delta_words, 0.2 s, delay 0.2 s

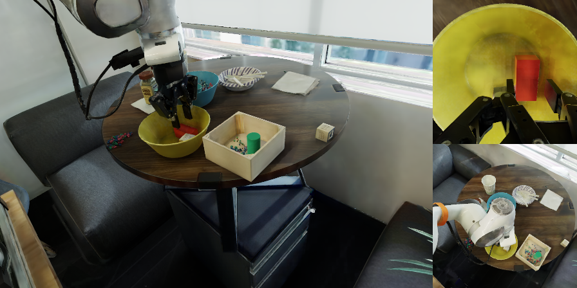R -125 323 536, 0 100 0, 60 0 80, 41. Camera 386, -7 61 79, 99 12 0

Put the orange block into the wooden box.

R right 2 down 10 away 1 tipaway 0 open 1
